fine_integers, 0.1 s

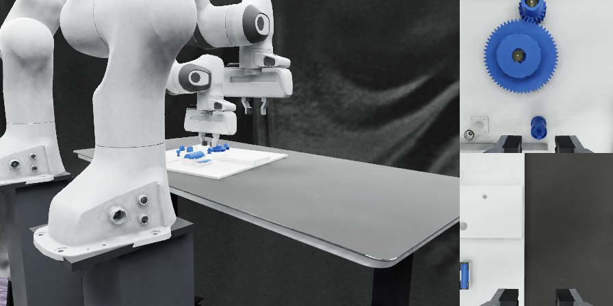R 450 -121 169, 0 0 -100, 17 -99 0, 27. L 516 148 43, -8 -1 -100, 17 -99 0, 24. Camera -312 -802 235, 69 70 -18, 72 -70 0
45033,-12072,16874,-31292,-2707,-4,2691,51632,14833,4303,31208,2596,-1280,2412

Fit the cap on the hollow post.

45040,-12090,16890,-31293,-2717,-6,2802,51826,14789,3191,31198,2594,-1234,2434
